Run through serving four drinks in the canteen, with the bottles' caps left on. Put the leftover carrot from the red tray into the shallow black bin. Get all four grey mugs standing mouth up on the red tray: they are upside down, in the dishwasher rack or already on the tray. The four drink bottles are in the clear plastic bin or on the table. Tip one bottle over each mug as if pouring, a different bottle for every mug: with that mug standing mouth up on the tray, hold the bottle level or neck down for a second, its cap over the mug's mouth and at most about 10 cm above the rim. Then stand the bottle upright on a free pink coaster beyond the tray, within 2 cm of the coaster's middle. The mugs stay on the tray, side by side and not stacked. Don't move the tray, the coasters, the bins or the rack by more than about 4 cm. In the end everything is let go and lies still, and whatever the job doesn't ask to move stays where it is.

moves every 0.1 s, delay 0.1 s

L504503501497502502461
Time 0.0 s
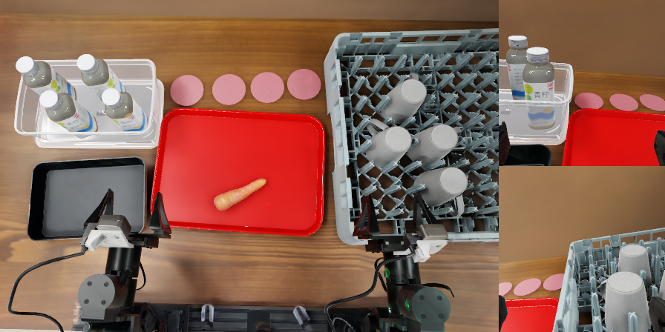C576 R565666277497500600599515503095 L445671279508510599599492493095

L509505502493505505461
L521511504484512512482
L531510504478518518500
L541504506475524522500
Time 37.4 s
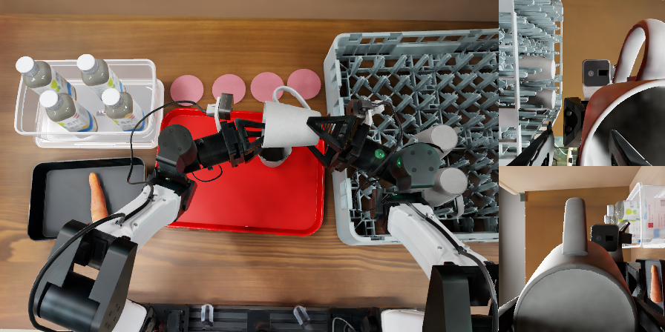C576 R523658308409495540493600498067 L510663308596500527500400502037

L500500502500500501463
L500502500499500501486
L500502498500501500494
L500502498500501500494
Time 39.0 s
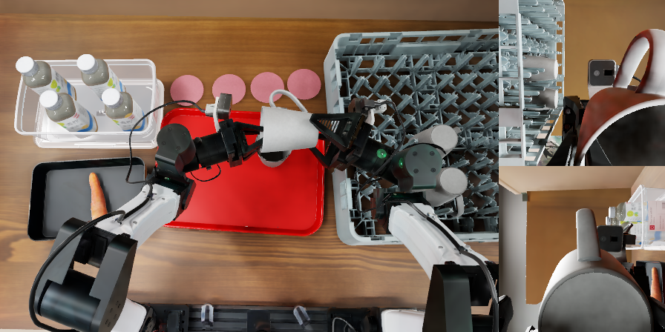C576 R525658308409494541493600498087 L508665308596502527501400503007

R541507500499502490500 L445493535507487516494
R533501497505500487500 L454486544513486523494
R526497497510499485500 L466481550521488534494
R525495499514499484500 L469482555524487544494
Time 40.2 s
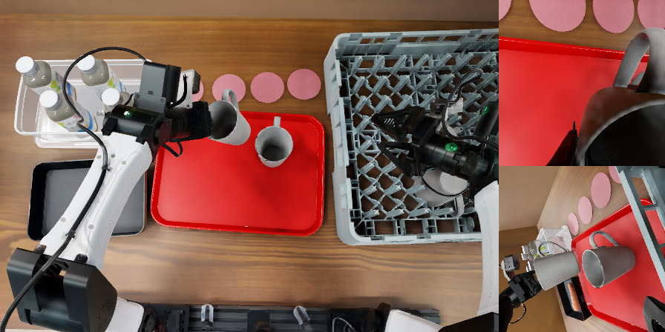C576 R562665308433555549546583470087 L477683318536588530593464494007

R585540513488513443500 L475538494501512526494
R587540510484515444500 L481543493499508518494
R582538506483515447500 L487539496499504511494
R576535504482515450500 L492532496498502507494
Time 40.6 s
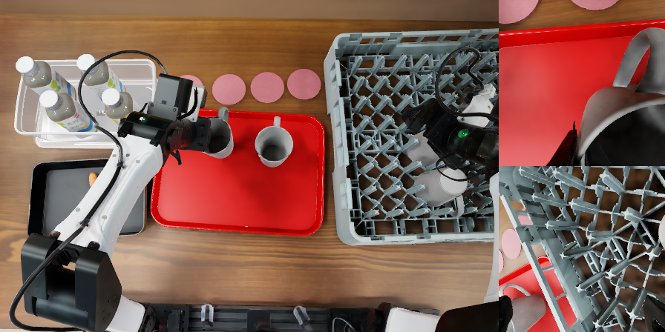C576 R585673313479586548577544454087 L471695316519594528597486481007

R559527502485512461500 L494518497499501505494
R547519501489509470500 L495508498499500504494
R531511500493505481500 L496503499500500504494
R519507500495503489500 L496503499500500504494
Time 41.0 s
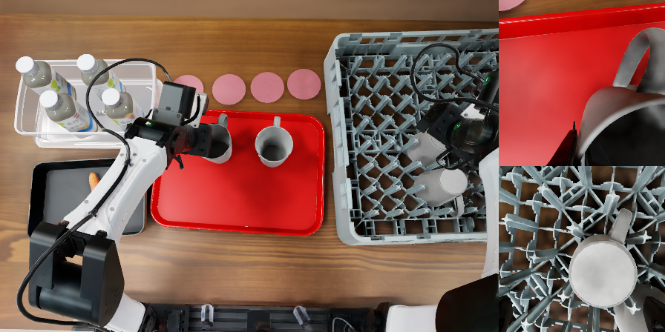C576 R600679313517592536581508442087 L471701315517595527597488480007

R510507500496501494500 L496503499500500504494
R506507501497500497500 L496503499500499504494
R504508502497499498500 L496503499500499503494
R503508502497499499500 L495503499500499503494
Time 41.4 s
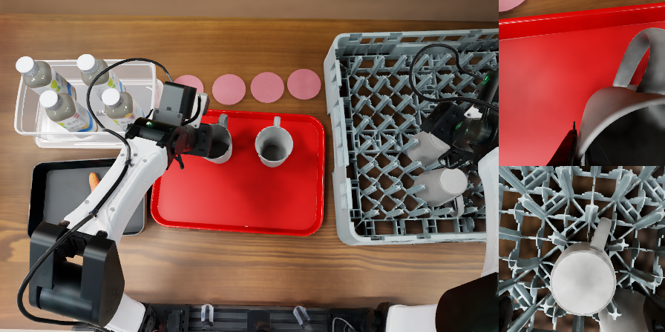C576 R603679312523591534580501440087 L471701315517595527597488479007

R502507502 L495503499
R501504501 L495503499
L495503499
L495503499
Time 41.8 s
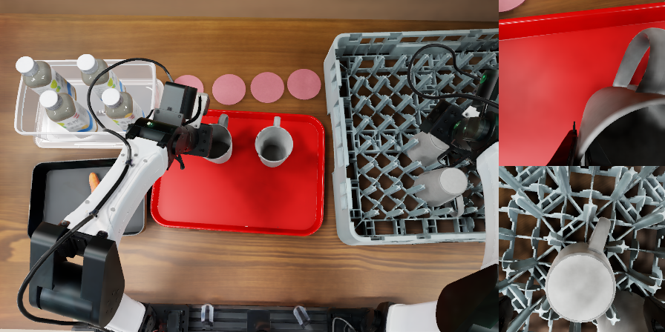C576 R603681313524592532581500441087 L471701315517595527597489479007

L495503499
L495503499
L495503499
R500508500 L495503499499499502532
R500515501 L495503499500499502532
R500528499 L497502499499499502520
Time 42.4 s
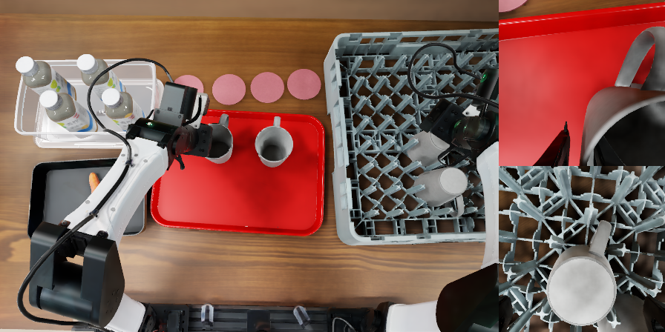C576 R604681314524591532581500441087 L470701315516595527597490480017

R498542494496500501500
R497545490494500502500 L501481501
R497540490495500502500 L502464502
R497526491496500501500 L505443508503500496500
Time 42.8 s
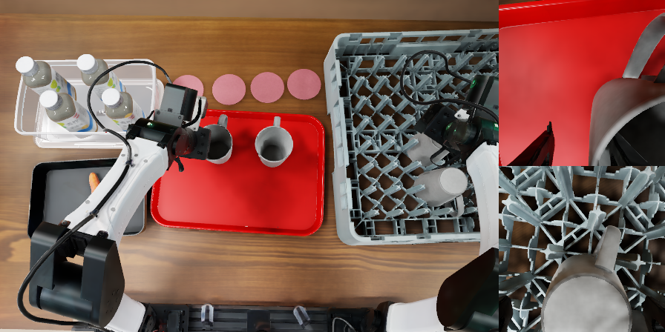C576 R604689316525591535581500441087 L469701312512597523598492481037

R497517490496500501500 L507428513507500493500
R497512491497500501500 L517427508506498477500
R497511491497500501500 L526428505506495461500
R497511491497500501500 L534436499504494449500
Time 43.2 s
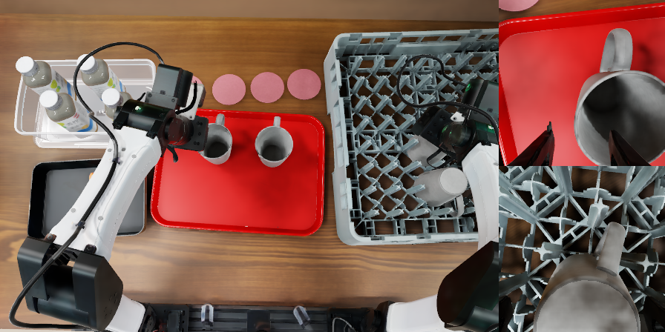C576 R604692316525591534581500441087 L470687313519596522597485481037

R497511491497500501500 L539443494501494443500
R498508493 L543450489499495440500
R499503496 L544456482495497438500
R499501499500500500460 L540461479493498441500
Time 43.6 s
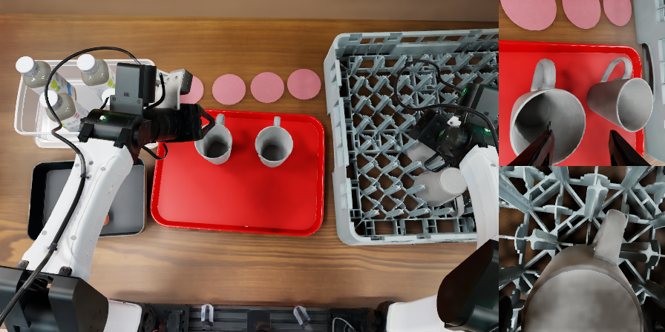C576 R604695314524592532581499441087 L479674316560574530579440487037

R500499500500500500460 L536463476491500444500
R500499500500500500460 L529467474489501452500
R499499500500500501460 L522473473486502458500
R499499500500500501460 L517478476485503465500
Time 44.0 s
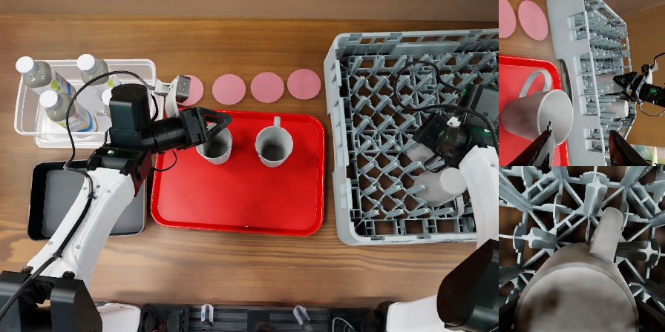C576 R604695314524592532581499441067 L487667314586538535545412486037

L515483477484504469500
R500481501 L513488480484504473500
R500463502 L512497482482505477500
R501441507 L511507486481505483500
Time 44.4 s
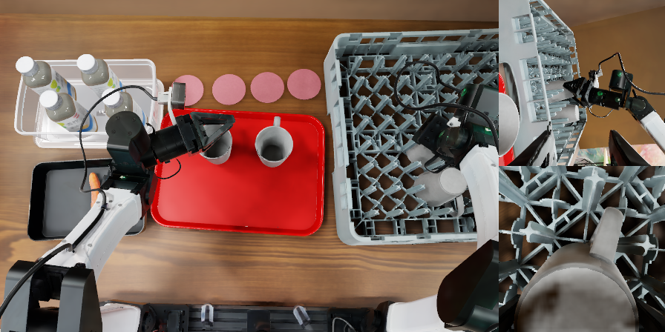C576 R603694313523593529581498441067 L490659311593506536512402485037

R503427508505500499490 L509510489483505488500
R496421508508499502490 L506505491488505492500
R488418507510498506490 L504502493492504495500
R463430504515495520490 L504500493495504497500
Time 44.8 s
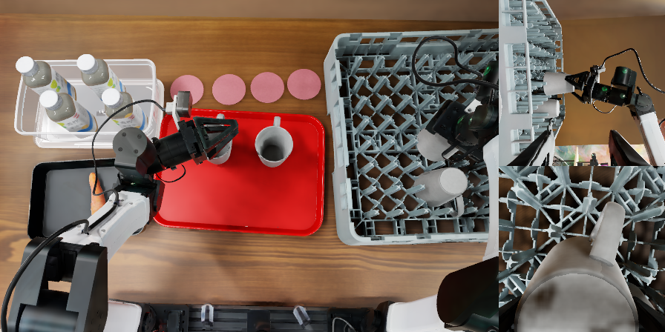C576 R603677312520595525581498441067 L491661309594499535500400496037

R440442503519491534490 L504500493496504499500
R421456499520488545490 L504500494497504499500
R410460498521487551490 L504499494498504499500
R404466493520485555490 L503498494499504499500
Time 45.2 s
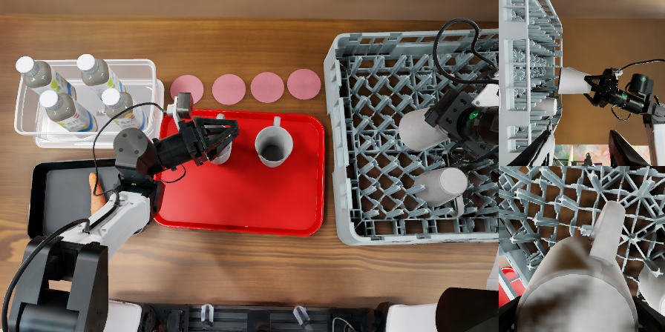C576 R590665312497593536582523448067 L491662309594499535499400500037

R400470490518484558490 L502498496
R401473487517483558490 L501499497
R403473482514482558490
R417475478509483552490
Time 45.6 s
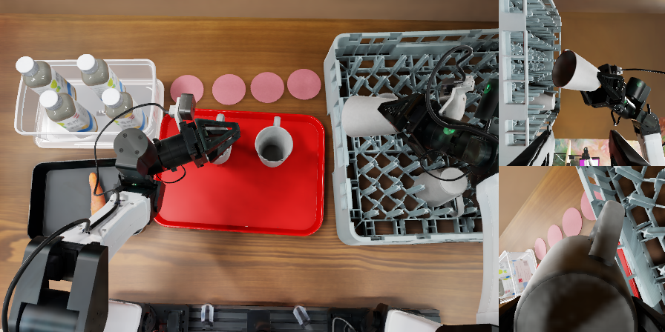C576 R561661314445563555561575475067 L492662308595498532498400501037

R430477474503484546490
R445481474498486538490
R454485475495487533490
R462490477493489528490
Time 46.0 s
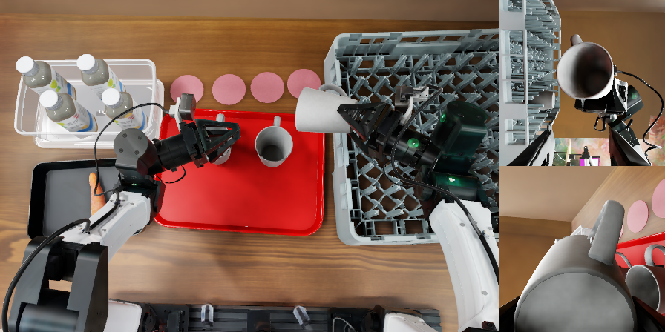C576 R539658313419525554528596499067 L492661308595498531498400501037

R466494480491489525490
R471502484489490522490
R474509488487491519490
R482512491485493514490
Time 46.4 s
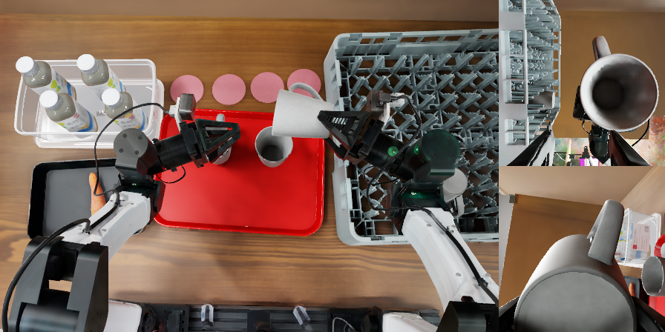C576 R529654310412502547508599511067 L492661308595498531498400501037

R487510494487495511490
R494505497491497507490
R497503499493498504490
R499501499495499502490
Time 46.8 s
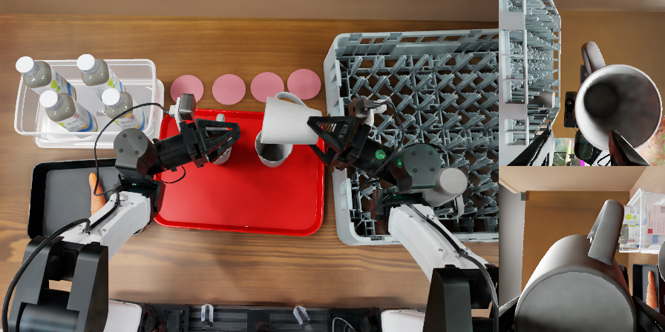C576 R524657308409494542495600502067 L492661308595498531498400501037

hold
hold
hold
L504500506501499501500
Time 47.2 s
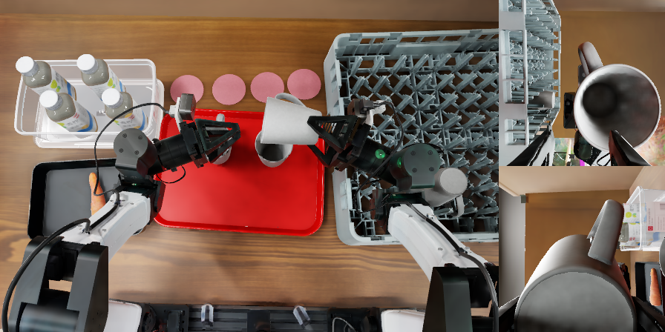C576 R524658308409495542493600499067 L492661308595498531498400501037

L507500511
L510500516501499503500
L511498520502498503500
L507493517505497502500
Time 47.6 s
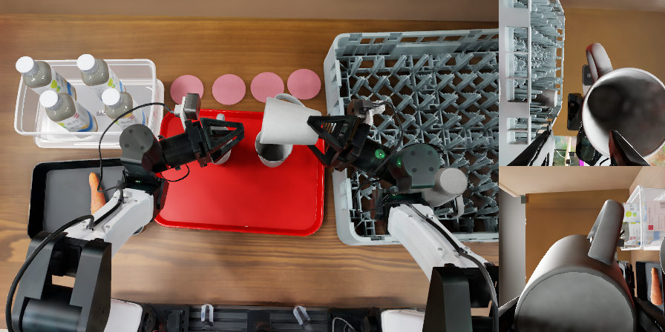C576 R523658308409495542493600498067 L495663309595501530499400504037

L503493513504497501500
L500496510503498501500
L500496509502498501500
L501496508
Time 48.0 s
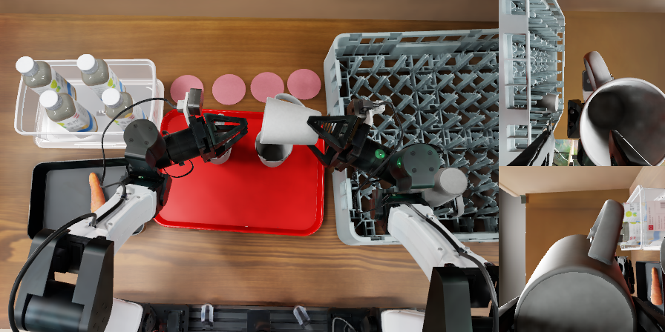C576 R523658308409495542493600498067 L496663311595501531500400502037

L501495508
L501495506
L500498503
hold
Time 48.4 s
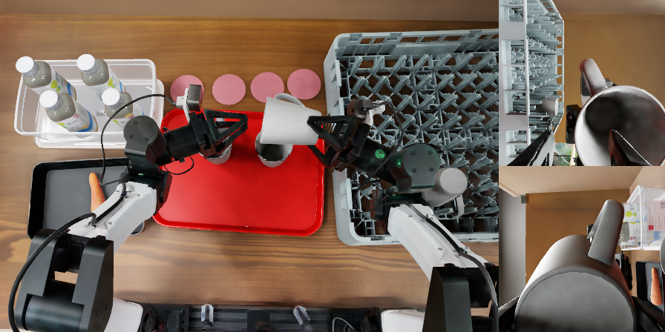C576 R523658308409494542493600498067 L496662312595501532501400500037

hold
hold
L509500499
L517501498500501499500
L529502497499501498500
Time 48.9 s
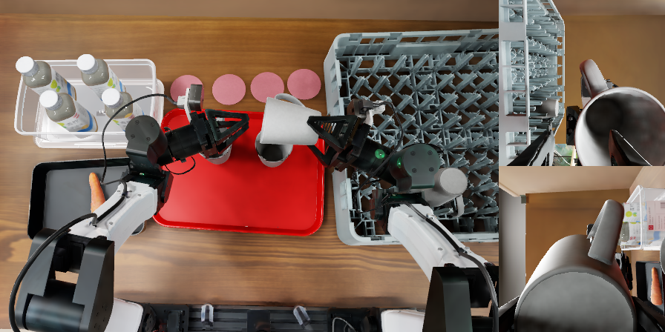C576 R523658308409494542493600498067 L498662312595501532501400500037

L534503498499500497500
L532502499498499497500
L526501501497498497500
L512499504497497498500
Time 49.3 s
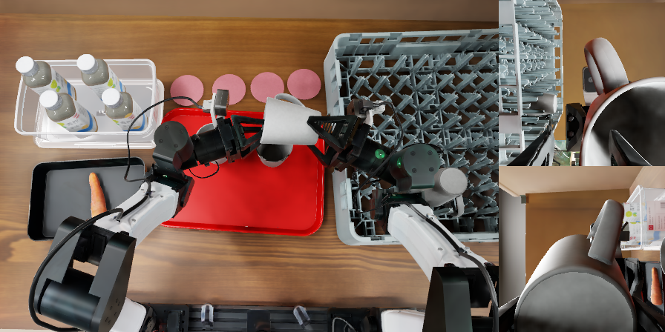C576 R523658308409495541493600498067 L509663310596500529500400500037

L504498504498498498500
hold
hold
hold
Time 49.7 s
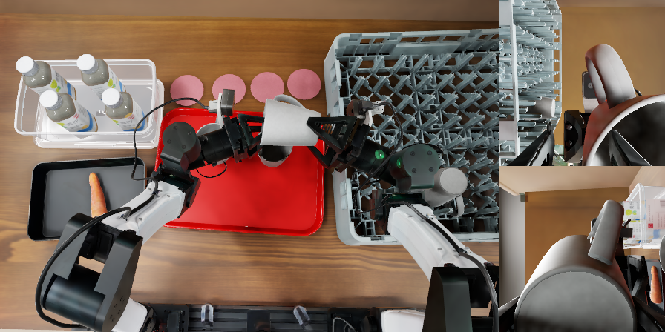C576 R523658307409495541493600498067 L511664311595499530499400501037

L500498500
L500499500499500499463
L500500500499500499463
R500499502 L500502498499500500486
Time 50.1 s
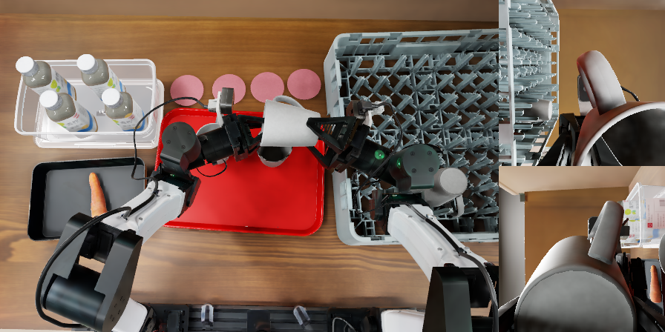C576 R523658307409495541493600498067 L511662311595498532498400500013

R500498502 L500503498499500500490
R500498502 L500503497499501500490
R500498501 L500503497499501500490
R500498502501500500522 L500503498
R500498501501500500522 L500503498
